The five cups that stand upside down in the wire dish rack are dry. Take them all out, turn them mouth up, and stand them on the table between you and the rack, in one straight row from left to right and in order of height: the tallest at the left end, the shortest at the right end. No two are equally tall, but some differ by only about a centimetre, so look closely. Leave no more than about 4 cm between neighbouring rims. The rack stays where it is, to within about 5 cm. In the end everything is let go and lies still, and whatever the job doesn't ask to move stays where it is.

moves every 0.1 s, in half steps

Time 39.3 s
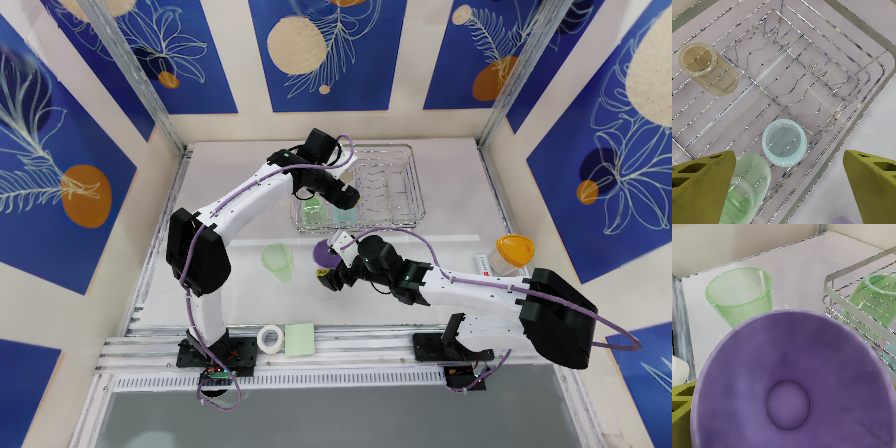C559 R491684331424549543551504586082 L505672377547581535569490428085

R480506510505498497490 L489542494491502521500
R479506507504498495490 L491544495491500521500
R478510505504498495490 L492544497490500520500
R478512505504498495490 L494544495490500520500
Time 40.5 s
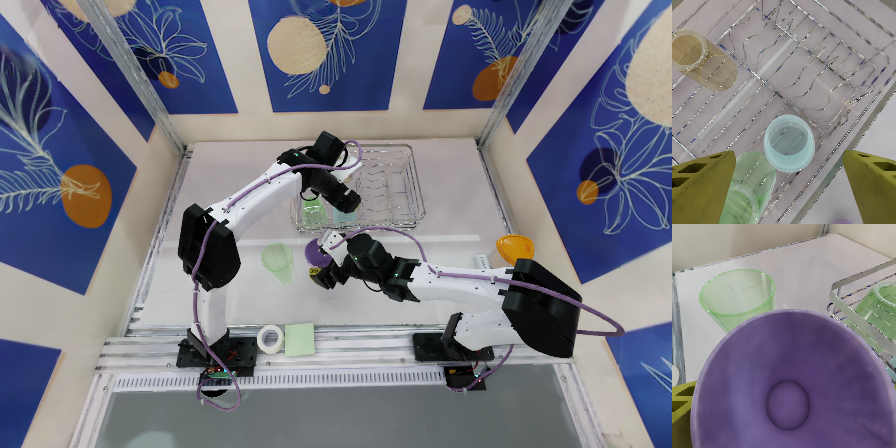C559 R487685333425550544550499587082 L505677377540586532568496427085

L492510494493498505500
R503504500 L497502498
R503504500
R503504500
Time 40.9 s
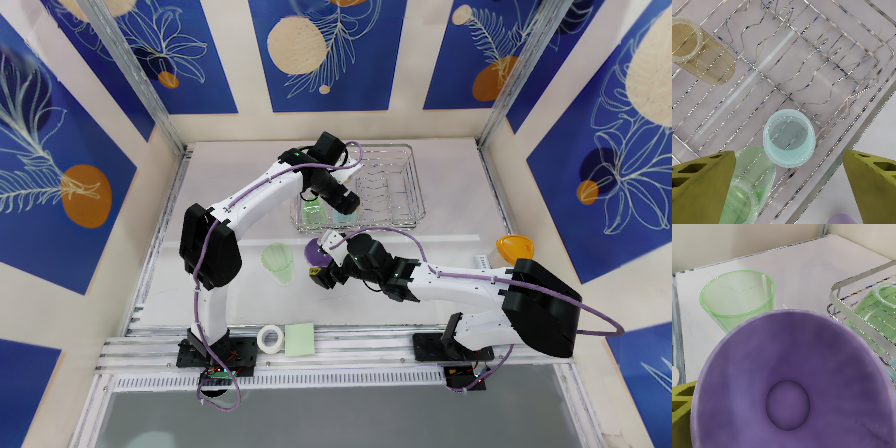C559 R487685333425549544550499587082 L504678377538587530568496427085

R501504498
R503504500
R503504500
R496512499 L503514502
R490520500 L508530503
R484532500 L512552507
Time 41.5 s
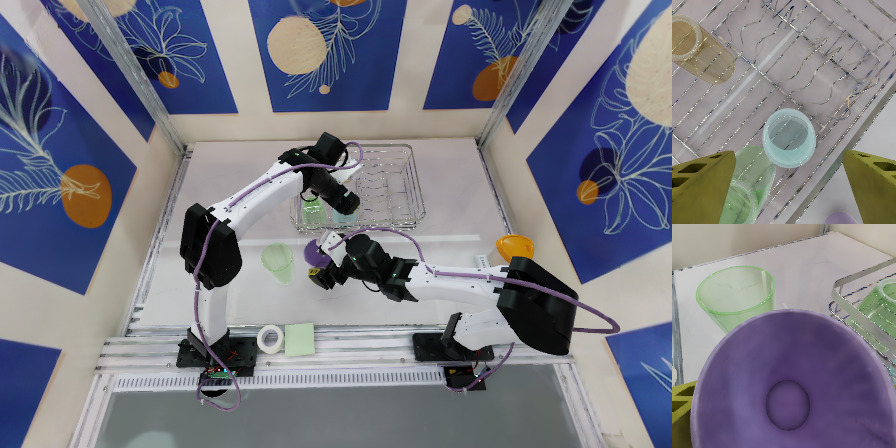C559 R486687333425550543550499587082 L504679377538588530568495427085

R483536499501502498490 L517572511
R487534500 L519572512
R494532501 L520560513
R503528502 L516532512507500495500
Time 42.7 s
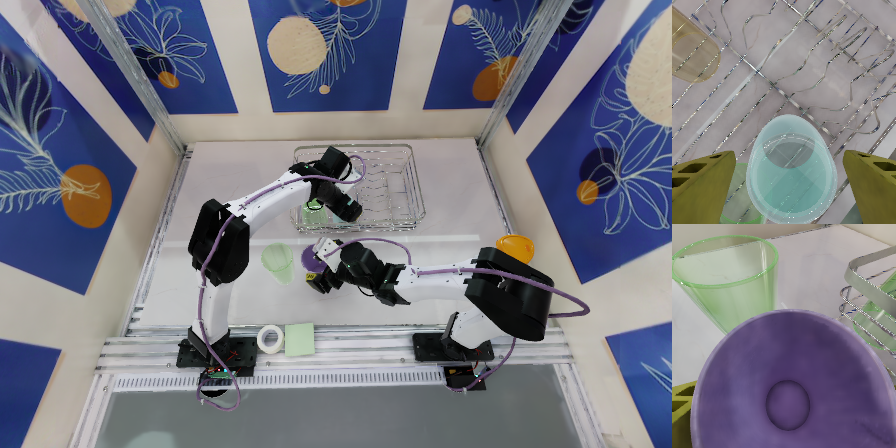C559 R484694333426550544550498587082 L507691378538587530568495427085

R503504500
R501504498498500499514 L500496500500500500460
R501504498498500499512 L498498499500500500460
R501504498498500499511 L498498499500500500460
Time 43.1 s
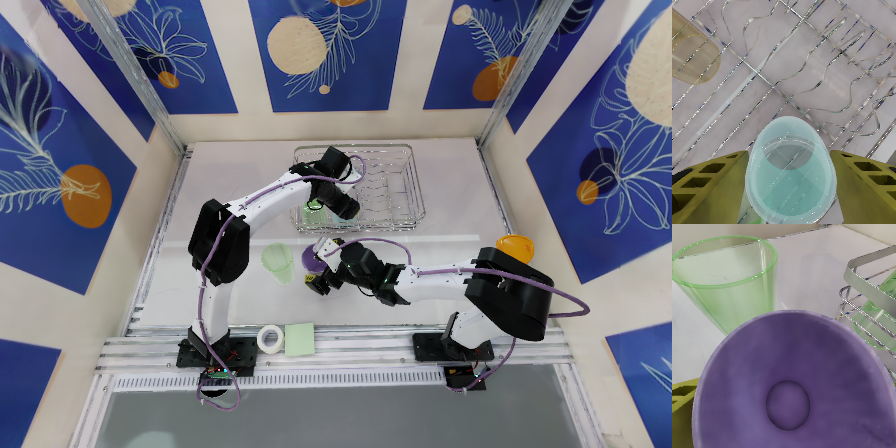C559 R484694333426550544550498586092 L507691379538587531568496427063

R501504498 L498498499500500500460
R501504498 L498498499500500500460
R501504498 L498498499500500500460
R507500495 L497486498
R515496491 L497474498504500498490
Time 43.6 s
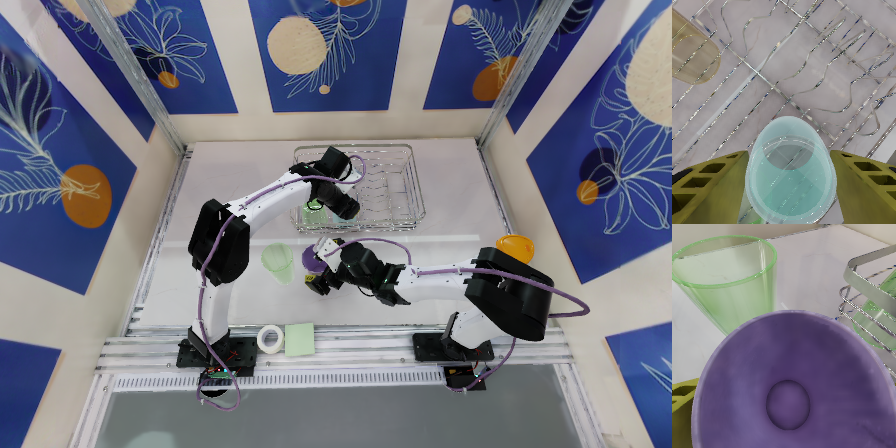C559 R484695333426550544550498586092 L507691379538587531568496427063

R528482484497500500500 L495444493507500495490
R539464477 L493414489511500493490
R530460481 L493414489511500493490
R536448477495502506500 L490388487513498490490
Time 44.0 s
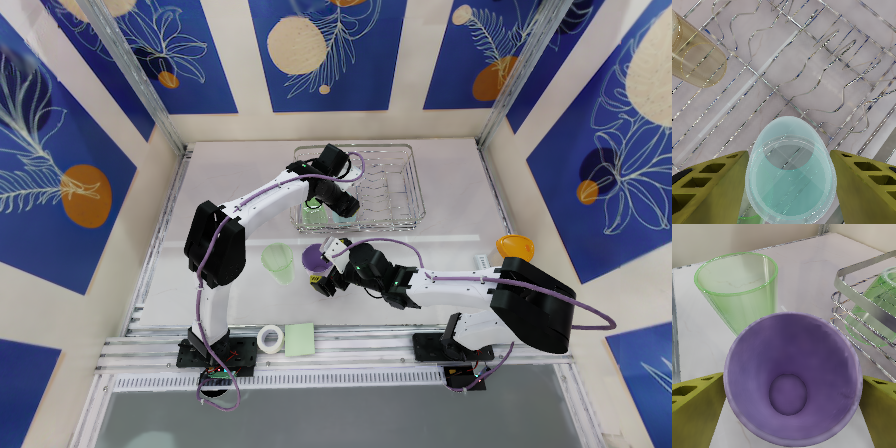C559 R488690331425548545551499586092 L507687379539586532569496427063

R545450472488502506500 L488376486516498487490
R556438468481504508500 L484374485510494480490
R556430471477506513500 L481374485508490473490
R553448478470506515500 L474390485501484463490
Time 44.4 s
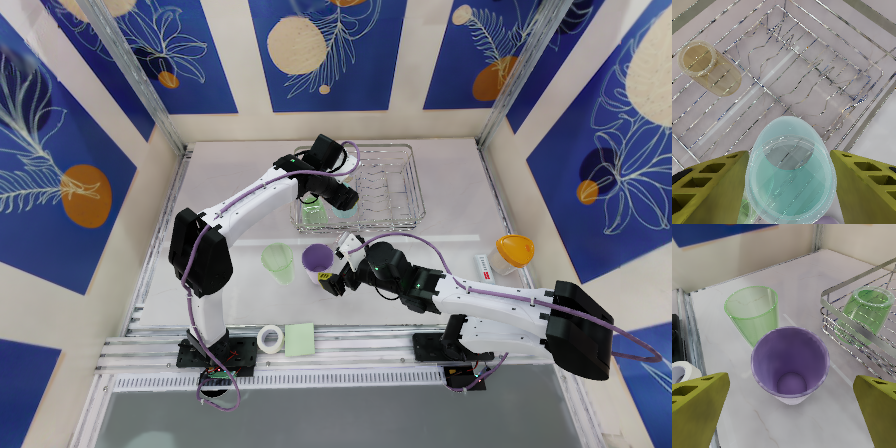C559 R495677328422542546554507584092 L505673377544581539571495429063

R550462488465506518500 L470410484495480455490
R544470496460508525500 L467428487490478449490
R538470497461506530500 L474428495491476444490
R535470494461504533500 L484422495494478439490
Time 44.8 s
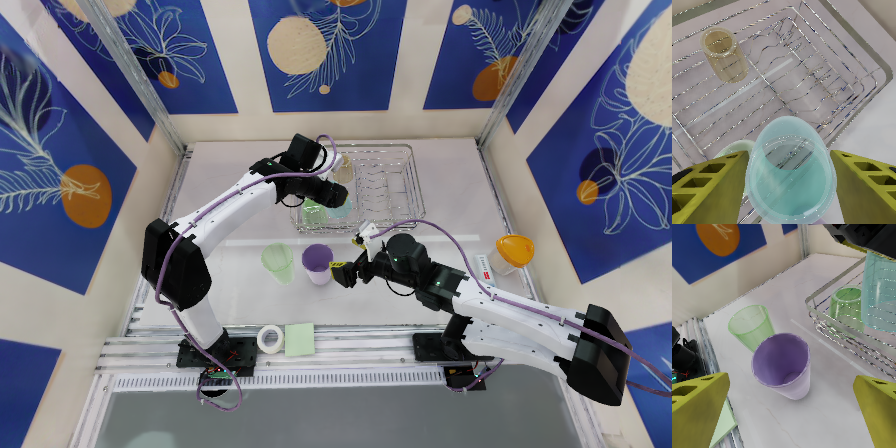C559 R502670330421538547559527576092 L498669374552576539578477441063

R535474494460504535500 L489412494497478436490
R533474493460502535500 L492408494498480435490
R532472492460502537500 L492406494500480436490
R532470492460502537500 L492408494500480436490
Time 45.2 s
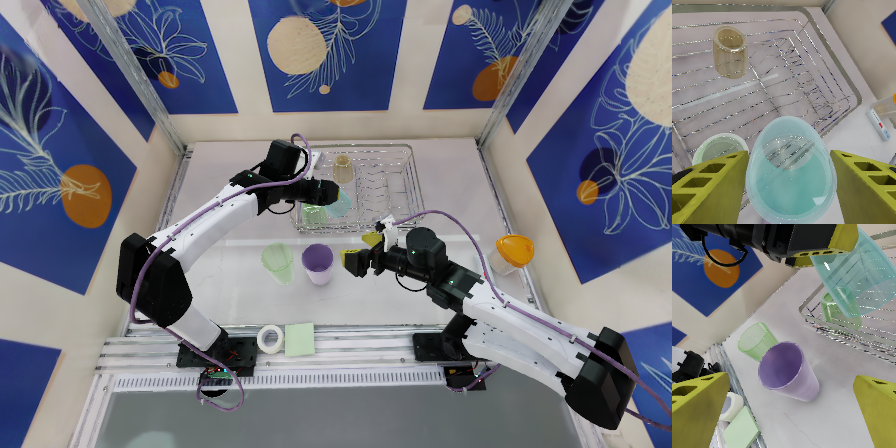C559 R508666333418532548557550565092 L494664372563565543577455455063

R530466491462502539500 L491410493500480436490
R529462492463502540500 L492410491500478436490
R529460492463502540500 L492410491501478437490
R529460495466502540500 L492410491502478436490
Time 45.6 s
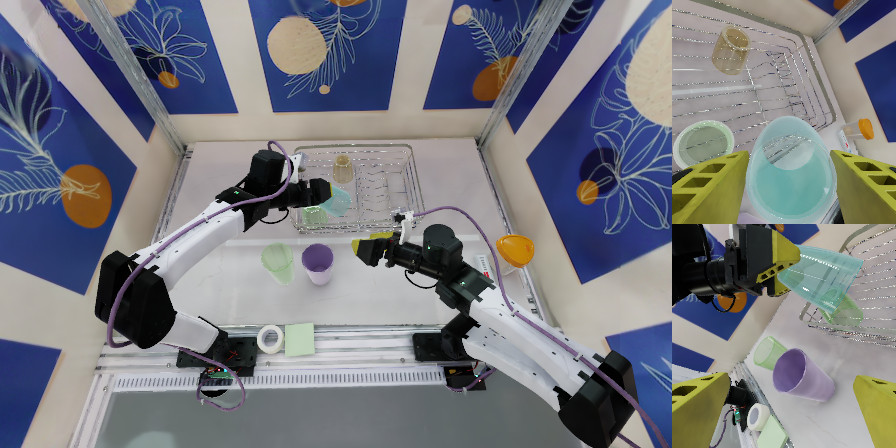C559 R514662334417525550551570550092 L491661369570552549570435470063

R529456495468502541500 L492408491502478436490
R529454495468502541500 L490408490504478437490
R527452495469502542500 L490408490504478437490
R527450495469504542500 L491408488504478437490
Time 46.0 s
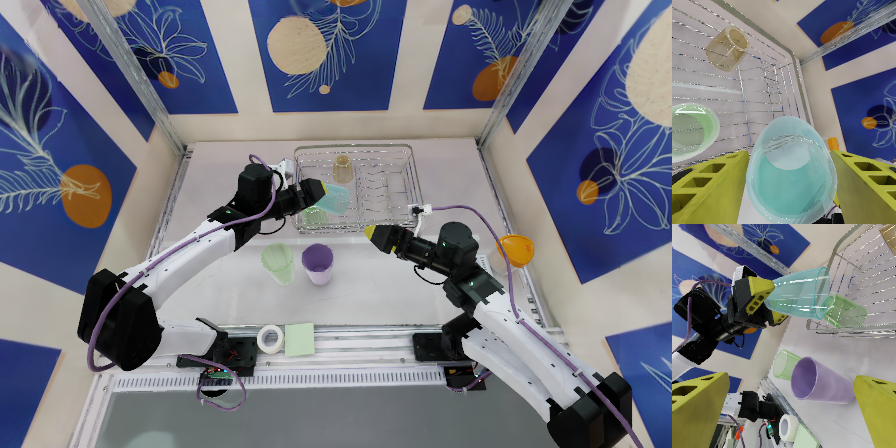C559 R519657337417518553539586533092 L489658366573538556555418484063

R528452497469504542500 L491408488506476438490
R515450504471504540500 L491408488506474438490
R500450513472504542500 L491408485506472438490
R469450524476502537500 L494410485506474441490
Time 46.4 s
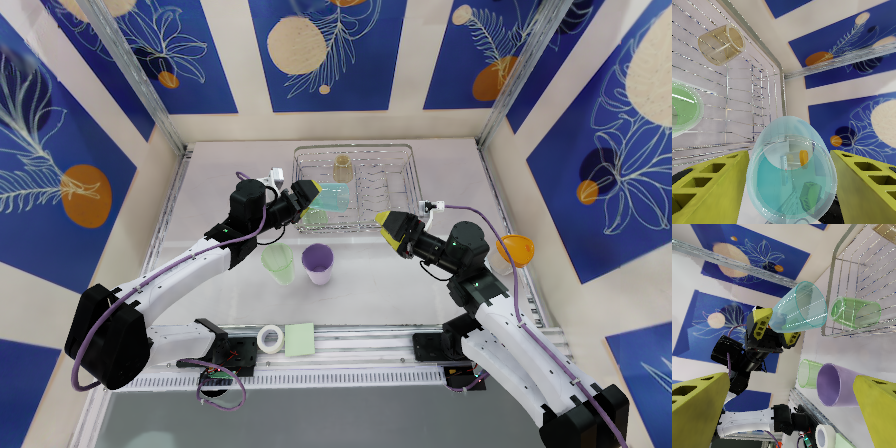C559 R522652339418511556525595518092 L488655363573526563538408494063

R452446538478504534500 L491412488508474445490
R448446540486506527500 L489416494510476452490
R457428545495510526500 L490420497511478457490
R468420541503512525500 L491424495511482463490
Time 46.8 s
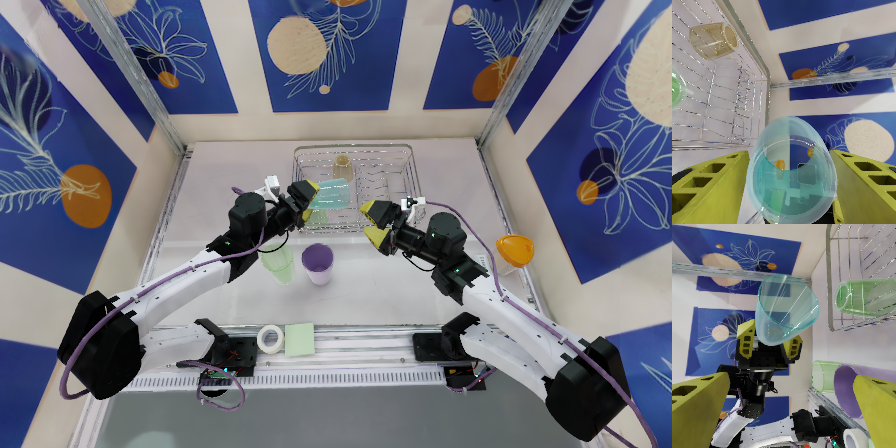C559 R513653344417512554514599500092 L488652360569515571519402502063

R472416539507512523500 L489428494512484466490
R476428534505510519500 L489432494511486470490
R481438528505508517500 L488434496513488474490
R485442522507506513500 L490438497513490477490
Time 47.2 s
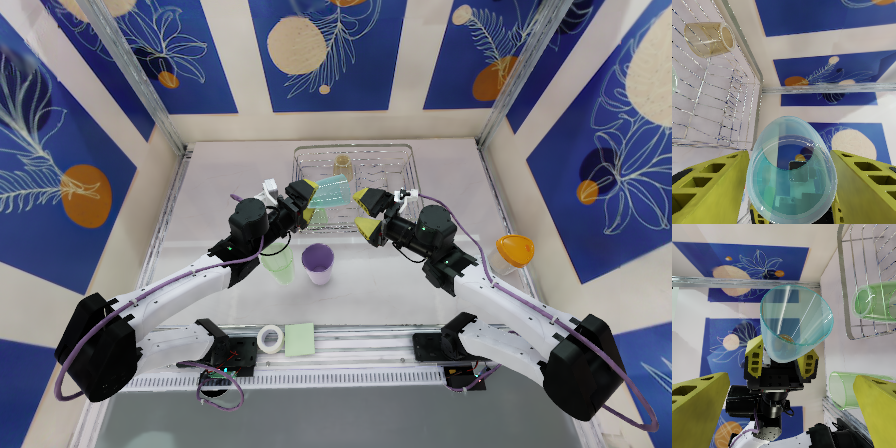C559 R508649349418508557508600497092 L488650360566510574510401505063

R488446519507506513500 L491442495513492480490
R488448516509504512500 L492444494513494480490
R488448516507504511500 L492442494515494481490
R486446517507504511500 L492442494515494481490
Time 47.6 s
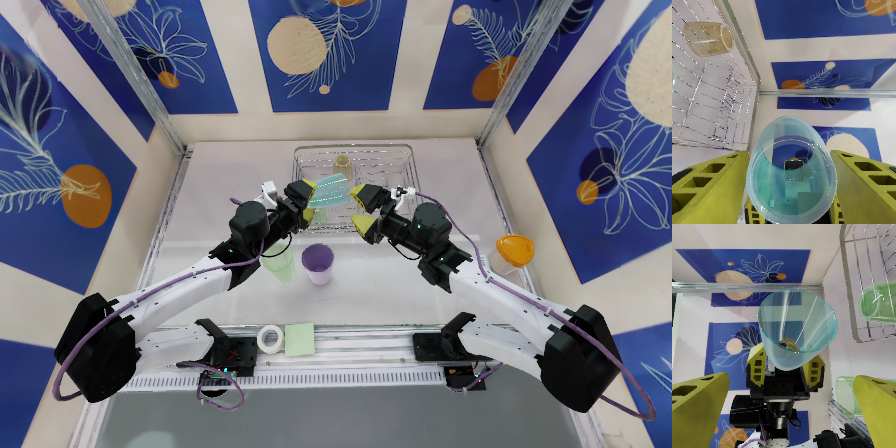C559 R506648350419507558505600495092 L488650359564509576506400506063

R488448516507504511500 L493440492514494483490
R491452511508502509500 L492442494515496484490
R497456508509502507500 L492444494516496487490
R498456506511502506500 L492446497514496488490
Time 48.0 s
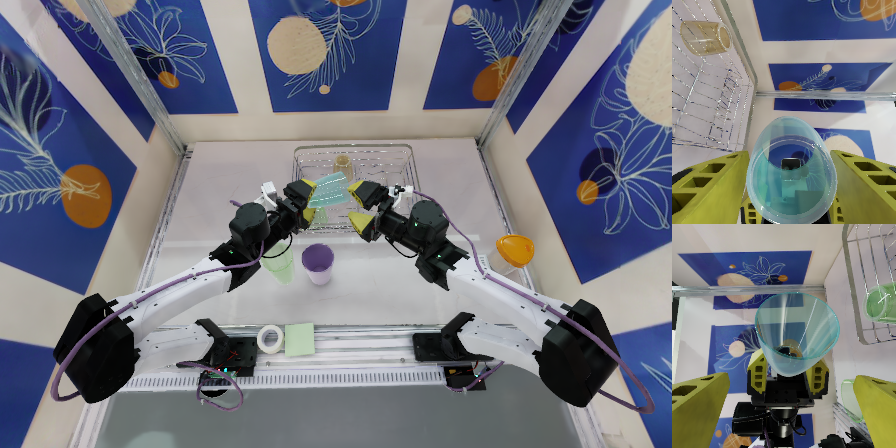C559 R505647352420506559504600494092 L488648359563507577503400506063

R498456506511500506500 L492450497514498488490
R496456505511500506500 L494454495513498490490
R498464503509500505500 L497466498511500493490
R499480502506500502500 L497482500505500497490
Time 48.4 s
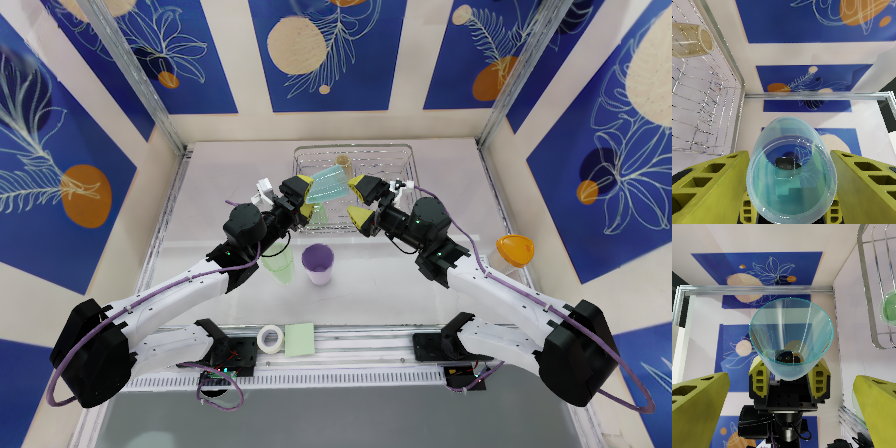C559 R505642352420502560501600498092 L487643358563499578499400500063

R500494500 L502496501
hold
hold
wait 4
R498502499 L507502498
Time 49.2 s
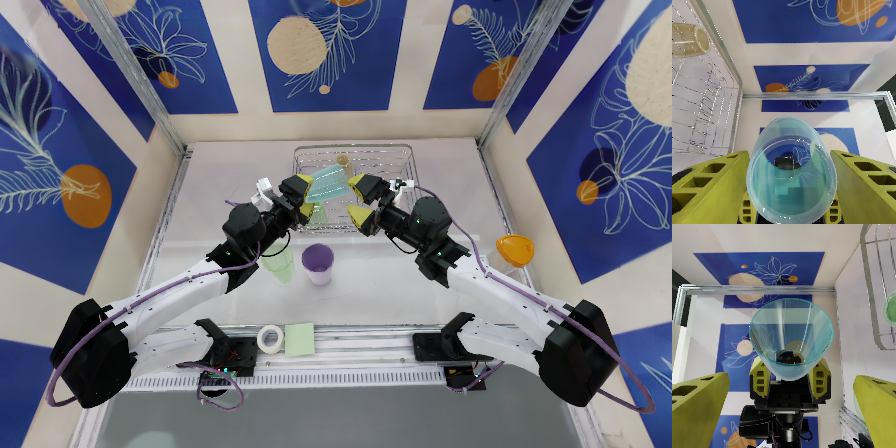C559 R505641352420501560501600499092 L487642358563498578498400499063

R498502499501502498500 L512502491499504502490
R497502498 L525500481499510502490
R497502498500504497500 L536500470499514502490
L545500462499516502490
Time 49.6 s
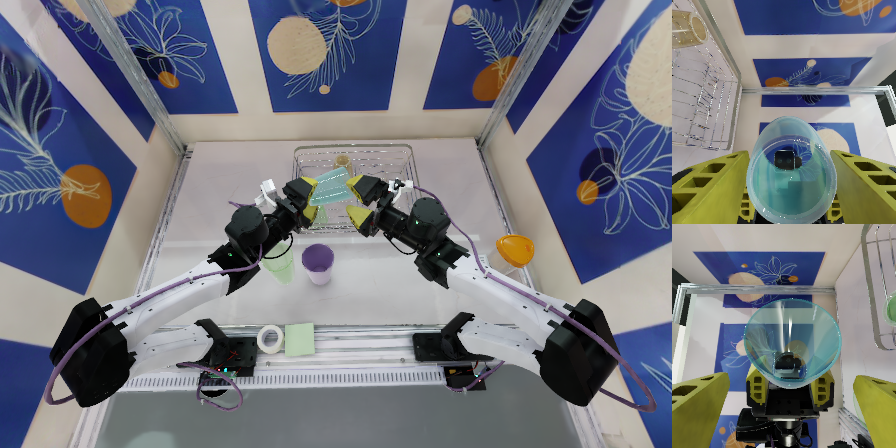C559 R504641352420501560501600500092 L490642355566498575498400500063

L549500457499518502490
R503504500 L541500464499516502490
R503506500 L532500472500512500490
R501506498 L521500483500508500490
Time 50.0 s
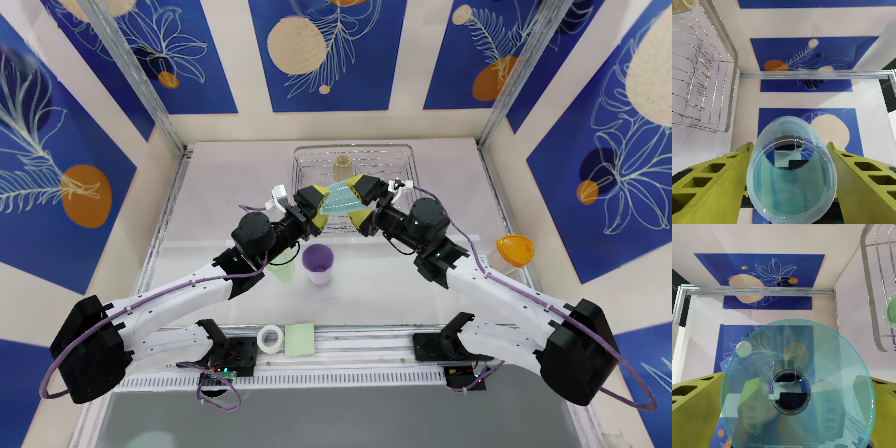C559 R504641352421502561502600499092 L496642350572498569498400500063

L513500490
R500500497500500500460 L508500496
R501498498500500500460 L507500498
R501498498500500500460 L507500498
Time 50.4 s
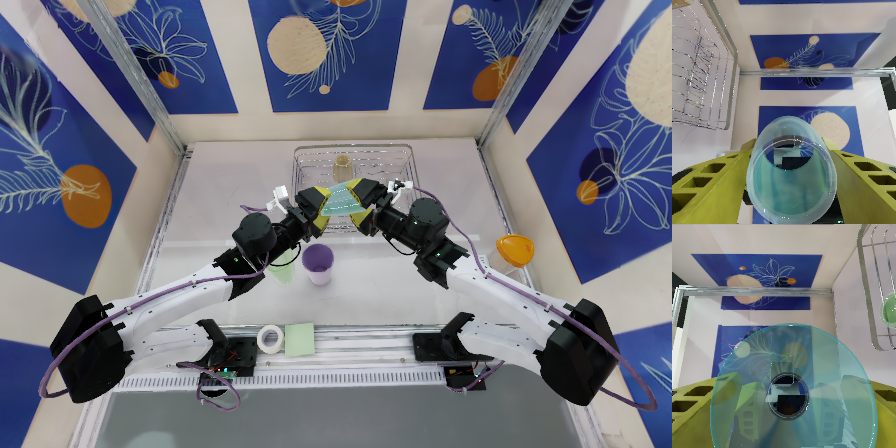C559 R504642352421503561502600499074 L497642349573499569498400500063

R501498498500500500460 L507500498
R501498498500500500460 L507498498
R501498498500500500460 L507500498
L504500498499502502532
